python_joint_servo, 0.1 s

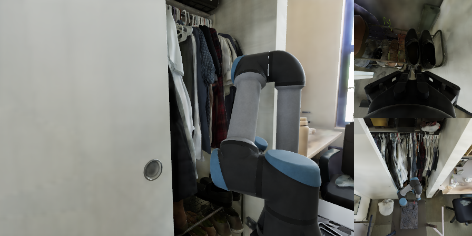R joints -249 -51 140 -196 -62 -73, 389 -315 -60, 53 -7 -85, 10 -98 15, 10. Camera -166 480 403, 80 -59 -11, -60 -80 -3
arm.servo_j([-4.342, -0.889, 2.442, -3.420, -1.083, -1.271])
arm.gripper.move(0.010)

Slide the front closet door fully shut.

arm.servo_j([-4.411, -1.360, 2.610, -3.063, -1.116, -1.580])
arm.gripper.move(0.000)
